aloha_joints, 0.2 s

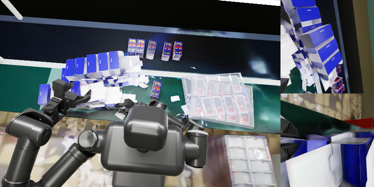R joints -19 -20 62 -120 -9 45 29, 246 202 2, 1 87 -50, 100 -1 0, 13. L joints 87 37 135 -151 128 55 -2, 264 332 337, 77 -22 -59, -28 -96 -1, 94. Camera -23 19 1122, 33 2 -94, 9 -100 1
[1.516, 0.647, 2.358, -2.641, 2.239, 0.966, -0.030, 1.00, -0.338, -0.352, 1.082, -2.103, -0.150, 0.792, 0.514, 0.14]

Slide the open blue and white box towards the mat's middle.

[1.516, 0.647, 2.358, -2.641, 2.239, 0.966, -0.030, 1.00, -0.339, -0.347, 1.085, -2.096, -0.148, 0.791, 0.512, 0.04]
